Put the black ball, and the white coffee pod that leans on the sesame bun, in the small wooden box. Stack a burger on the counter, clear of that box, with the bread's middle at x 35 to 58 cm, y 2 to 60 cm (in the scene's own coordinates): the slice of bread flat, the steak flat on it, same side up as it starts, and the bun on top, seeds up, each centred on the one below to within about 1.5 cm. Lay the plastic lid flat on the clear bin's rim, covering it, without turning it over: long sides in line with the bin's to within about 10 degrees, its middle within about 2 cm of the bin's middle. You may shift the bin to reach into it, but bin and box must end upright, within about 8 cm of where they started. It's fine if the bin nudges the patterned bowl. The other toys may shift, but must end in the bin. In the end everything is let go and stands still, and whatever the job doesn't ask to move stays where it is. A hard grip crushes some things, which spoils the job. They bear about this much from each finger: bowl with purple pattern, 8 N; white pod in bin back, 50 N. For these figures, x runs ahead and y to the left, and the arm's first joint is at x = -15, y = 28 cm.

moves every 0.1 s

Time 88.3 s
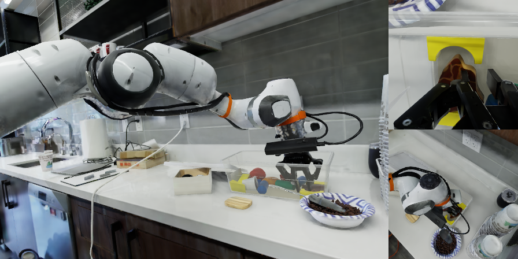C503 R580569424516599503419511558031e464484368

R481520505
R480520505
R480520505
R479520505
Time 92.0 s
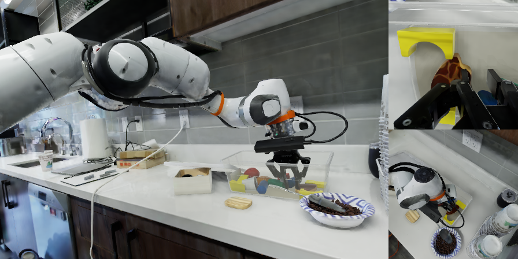C503 R573568429514599503419510557031e461479370

R505493499501504500534
R508497496502506500534
R510501493503507501530
R511504493504508501521
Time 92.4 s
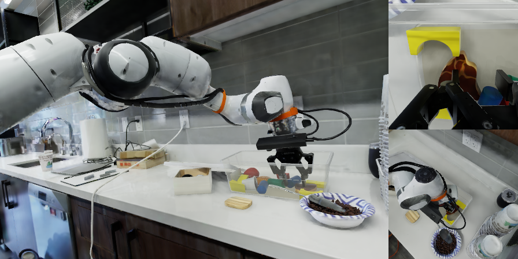C503 R575566428514599504421509560056e462480369

R512505494504509501512
R512505495505509501500
R511504497504508501500
R510504497504507502500
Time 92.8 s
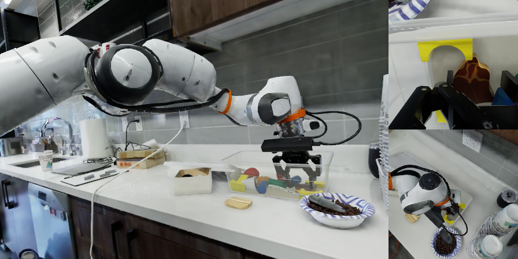C503 R578568426513599507424505565064e464483367

R507503499503506501500
R505505501502505501500
R502507502501504500500
R501508503501503500500
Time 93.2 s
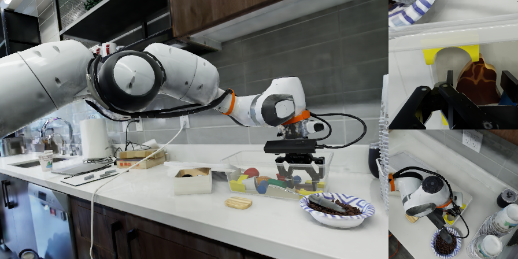C503 R580569425512599508426504567064e465486366

R501509503
R501507502
R502505502
R503502502501503499500
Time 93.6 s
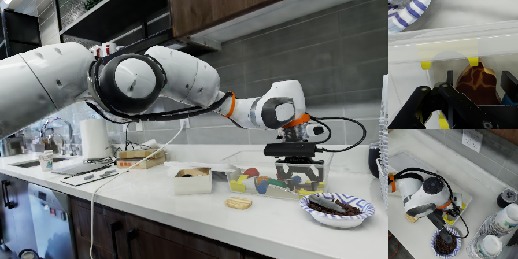C503 R579571425512599508426503567064e465487366

R503501502501503499500
R503500502501503499500
R503500502501503499500
R502500501
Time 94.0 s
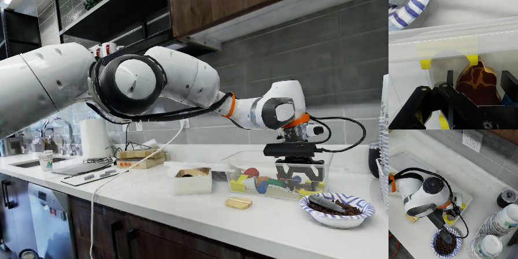C503 R579571425512599508427503568064e465487367

R502501501
R502501501
R502501501
hold
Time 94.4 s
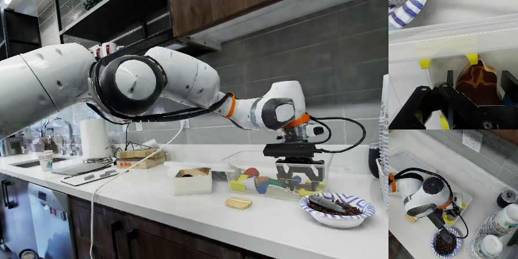C503 R580571426512599509428503569064e465487367

hold
hold
hold
hold
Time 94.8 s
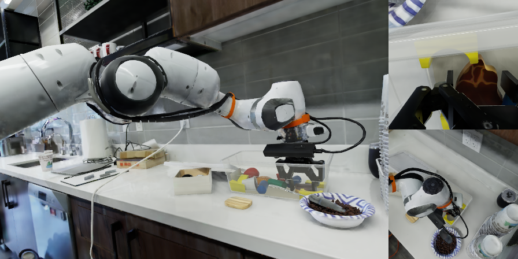C503 R580571426513599509428503569064e465487367

R500500499500499500460
R500500499500499500460
R499501498500499500460
R499502497499500500460
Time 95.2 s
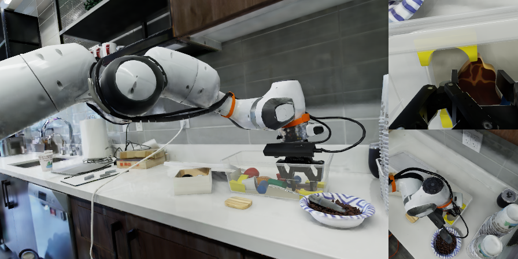C503 R580571426513599509428503569054e465487366

R499502497499500500460
R499502498499499500460
R499502498
R499502498
R499502498
R499502498
R499502498
R499502498
R498492498
R498483497
R496464496
R495444495
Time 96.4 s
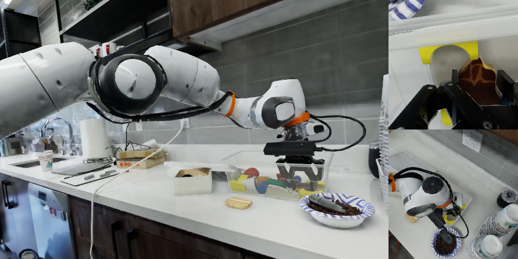C503 R581569426514599510428503569054e465486366

R489425493
R481414490
R479433489498500503490
R470435487498500504490
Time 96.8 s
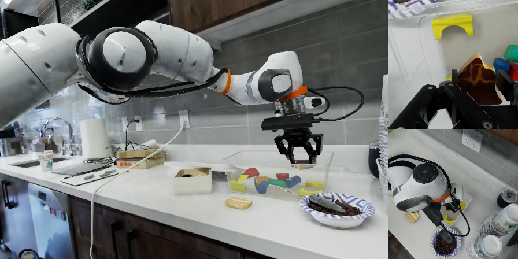C503 R581551426516598511428504569054e463476365

R463436486497500503490
R453448484497499503490
R444459483497499503490
R437470482497500503490
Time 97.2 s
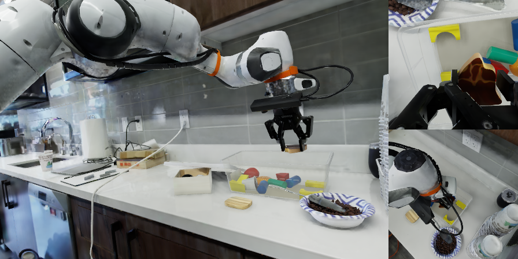C503 R571536424514598511427503568054e455460363

R449480483
R449486483
R448490483
R445491483
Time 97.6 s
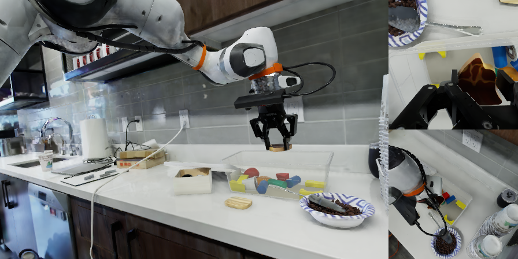C503 R559535421512599509426503567054e446447360

R453490485
R451488486
R450488485
R449488485
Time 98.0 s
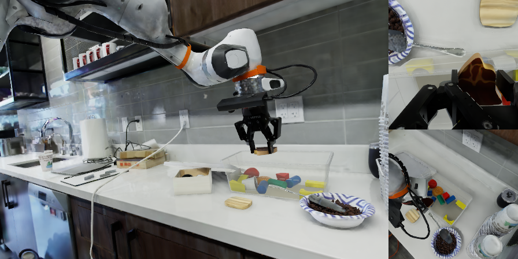C503 R548535419512599509426503567054e438439356

R456488487
R461490488
R467492489
R472494490500503498490
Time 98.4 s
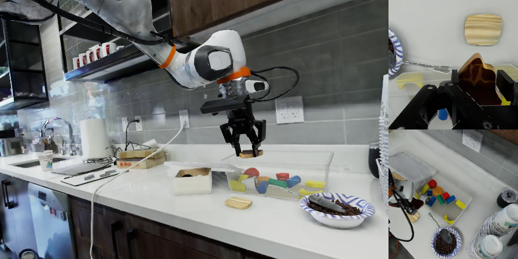C503 R535536416511599509426503567054e430433352

R476494492500502498490
R481493494501502498490
R485491495501503498490
R488490496501503498490
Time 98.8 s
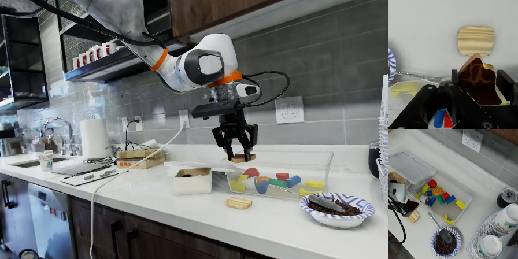C503 R529538414511599509426503567054e427430350

R490489497500503498490
R491489497500502498490
R491489498500502498490
R494488498501503498490
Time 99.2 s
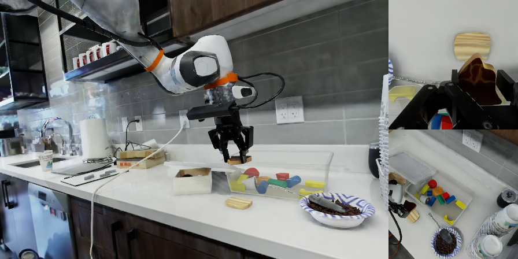C503 R526539413511599508426503567054e425429349

R497487499501503498490
R499487499501503498490
R501486500500503498490
R501486501500503498490
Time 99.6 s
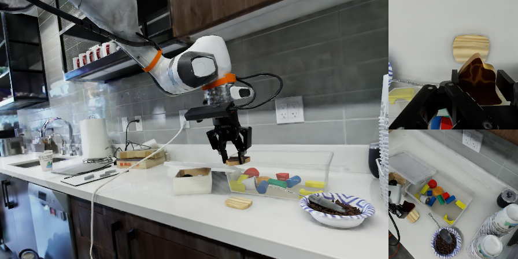C503 R525539413512599509426503567054e424429348

R502486501
R501488501
R501491500
R500496499
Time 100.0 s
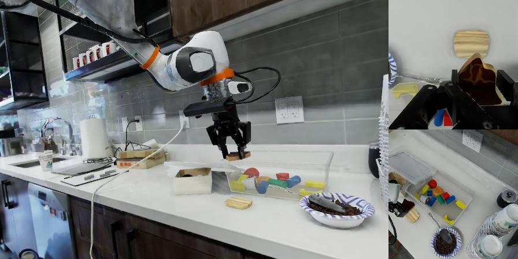C503 R526536413514599509428504569054e423428347

hold
R499502499
R499502499
R499502500
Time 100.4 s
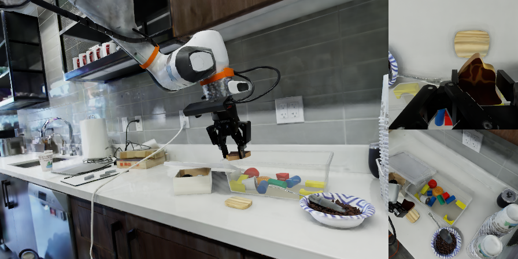C503 R525536413514599509428504569054e423428347

hold
hold
hold
hold
hold
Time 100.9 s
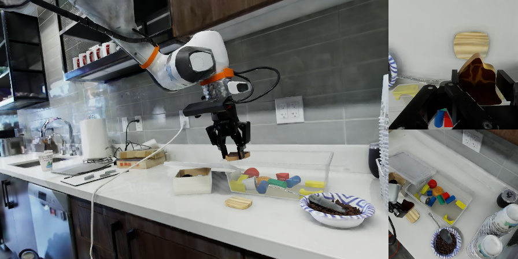C503 R525536413513599508428504569054e423428347

hold
R497514503
R491528505
R491529505
R495537506
R499542505
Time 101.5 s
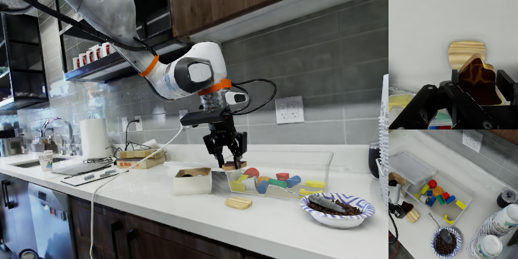C503 R522543413511599507427504569054e424429349

R501539504
R502541504503500498490
R502538505503500499490
R502534506503500499490
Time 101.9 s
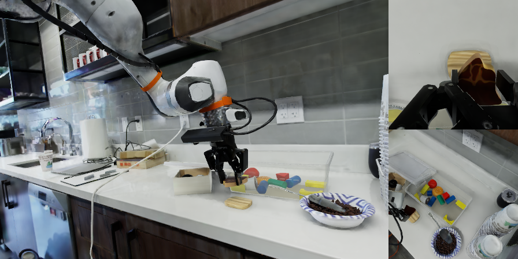C503 R521556413512599505427505568054e428432353

R503529507504500499490
R503524507504500499490
R503520506504500499490
R502516505504500499490
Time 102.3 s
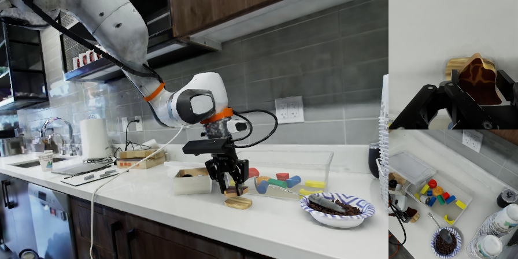C503 R521563413512599505427506568054e431434356

R502514505505500499490
R502512505505500499490
R502511505504500499490
R502511504504500499490
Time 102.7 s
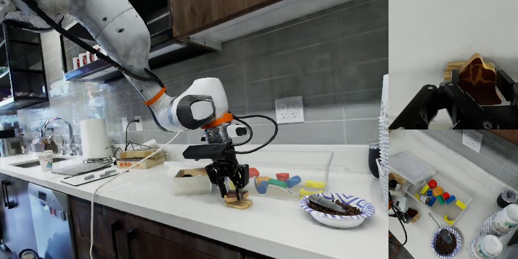C503 R521566413512599505427505569054e432435357

R502510504504500499490
R502509505504500499490
R502507505504500499490
R502504505504500499490
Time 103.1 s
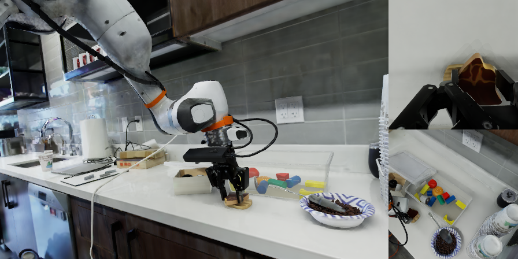C503 R521568413512599505427506568053e433436358

R502503504504500499490
R502502504504500500490
R502502504504500500516
R502502503504500500516
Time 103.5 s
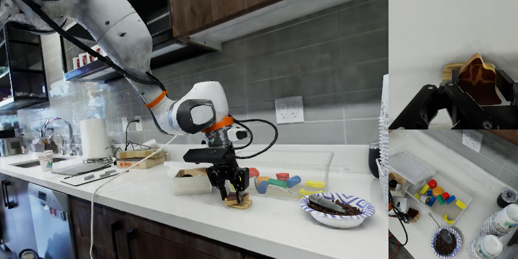C503 R522568414512599507428505569053e433436358

R502502501503499499516
R501502500501499500510
hold
hold
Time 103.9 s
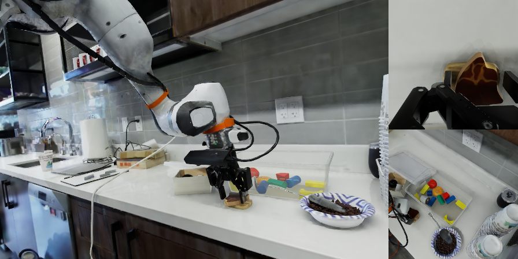C503 R522569414513599509427503569069e434437358

hold
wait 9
R498484499
R496468497
R493448495500503500500
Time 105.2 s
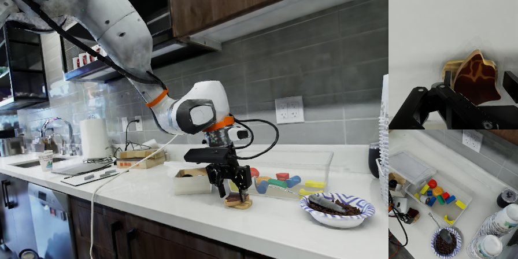C503 R522566415513599509427503568069e432435356

R490432493501506500500
R489421491501511500500
R487418490501514500500
R499430504501517499460
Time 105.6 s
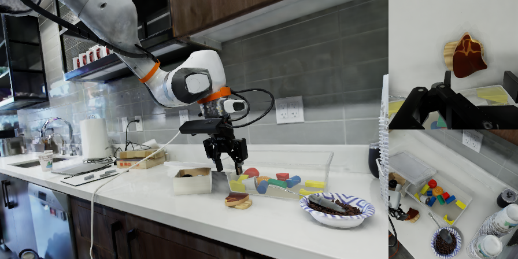C503 R521545415513598512433500575068e425429350

R512444518501518499460
R524468529500516499460
R532489534499513500463
R537503536498511500473
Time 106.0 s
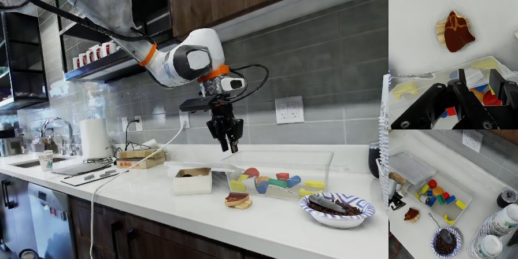C503 R525532423515598514444497582033e423428349

R531509526497508500482
R532510528498508500492
R533508531498509500500
R536505536499509500500
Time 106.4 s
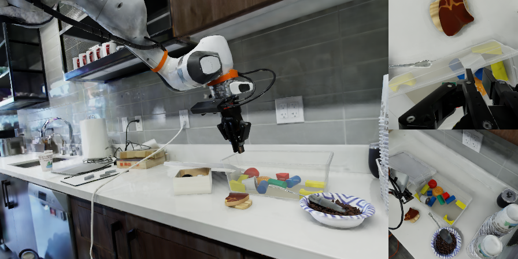C503 R533534431516598512448498586019e430434356

R528503529499508500500
R529504532499508500500
R531505533500509500500
R533504536500509500500
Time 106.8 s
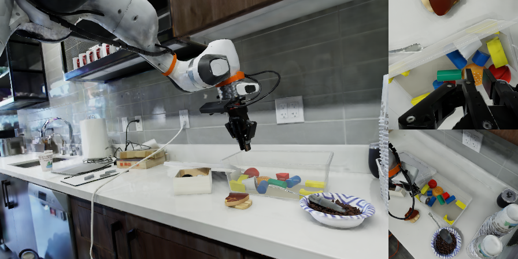C503 R541534439517598512453497588020e435440363

R528504529500508500500
R526505527499507500500
R523505523499507500500
R522504521499506500500
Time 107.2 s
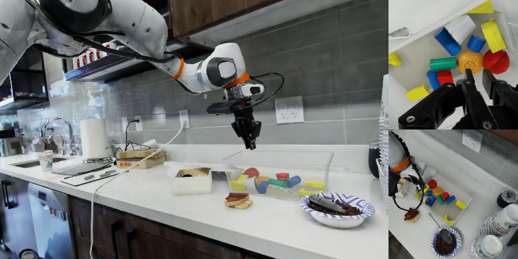C503 R546535447517598512456496590020e440448368

R520504518499506500500
R518504515499506500500
R516503512499506500500
R515503510499505500500
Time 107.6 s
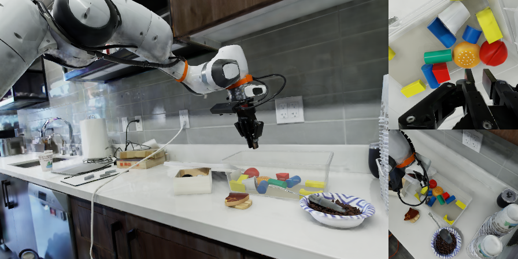C503 R550535451517598512458496591020e443453371

R514503508499505500500
R513503508499505500500
R513503507499505500500
R510503505499505500500
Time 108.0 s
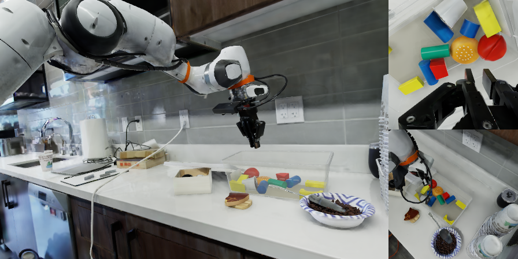C503 R552535453517598512459496591020e445456373

R508503503499505500500
R506503501499504500500
R505502499499504500500
R505502498499504500500
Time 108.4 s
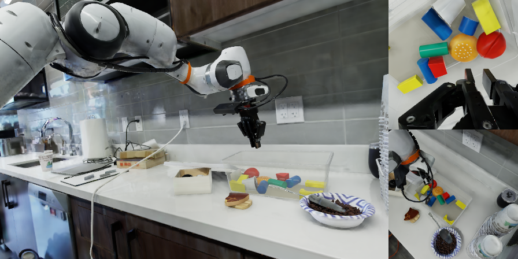C503 R553536454518598512460496592020e446458374

R504502498499504501500
R504502498499503500500
R503502499
R502502500
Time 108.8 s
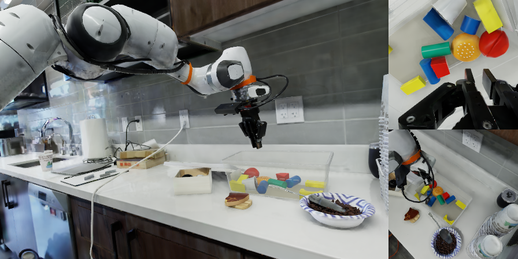C503 R554536454518598511463497593020e447459374

hold
hold
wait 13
R502512500
R504524501
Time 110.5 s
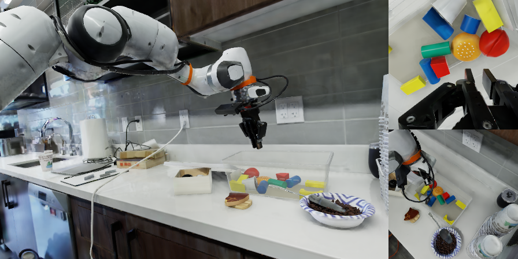C503 R554537454518598510463497593020e447461375

R507539503
R510549505
R512541506
R515541508503500498500
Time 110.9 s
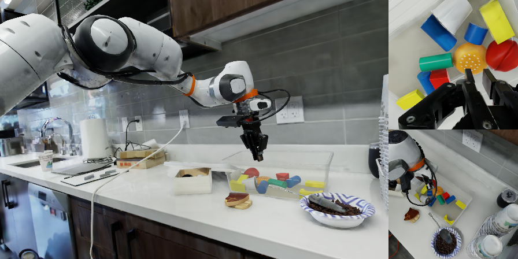C503 R554549454516598508463499593020e449465376

R517541510503500498500
R516529510504500498500
R515525511504500498500
R515522511504500498500
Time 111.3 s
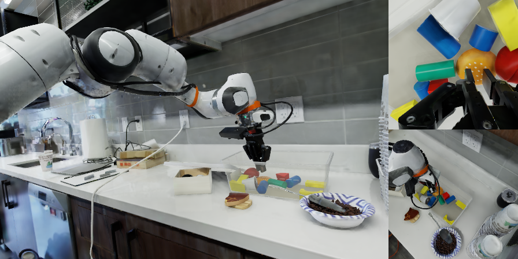C503 R556558454516598507463500593020e450470378

R513520512504500499500
R513520512505500499500
R515516513505501499507
R517512513505501499507
